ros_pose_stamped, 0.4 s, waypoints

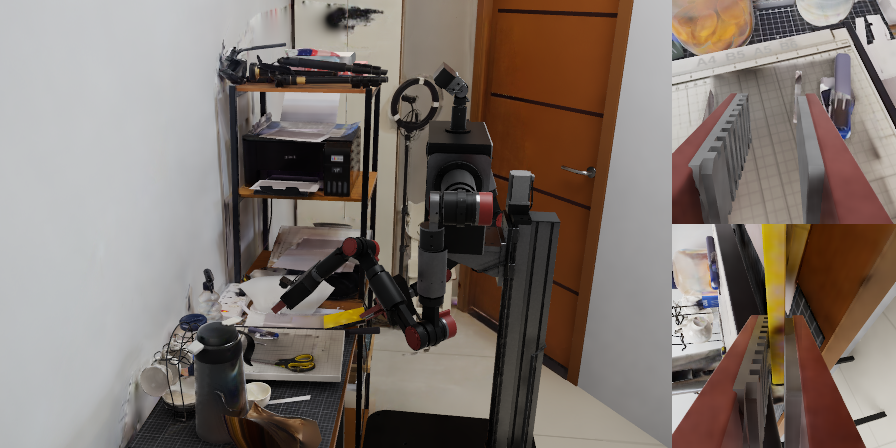R 246 -29 38, 82 47 -33, -28 -17 -94, 5. L 463 206 179, 70 -14 -70, -19 -98 0, 18. Camera 84 1768 1005, 13 -93 -34, -99 -14 0
right_pose: {position: {x: 0.2463, y: -0.0292, z: 0.0383}, orientation: {x: -0.708, y: 0.406, z: -0.293, w: 0.498}}
right_gripper: {position: 0.0050}
left_pose: {position: {x: 0.4635, y: 0.2064, z: 0.1787}, orientation: {x: 0.917, y: -0.088, z: 0.386, w: 0.038}}
left_gripper: {position: 0.0178}

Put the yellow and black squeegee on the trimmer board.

right_pose: {position: {x: 0.2518, y: 0.0094, z: 0.1124}, orientation: {x: -0.675, y: 0.381, z: -0.315, w: 0.548}}
right_gripper: {position: 0.0000}
left_pose: {position: {x: 0.4636, y: 0.2063, z: 0.1788}, orientation: {x: 0.917, y: -0.088, z: 0.386, w: 0.038}}
left_gripper: {position: 0.0180}
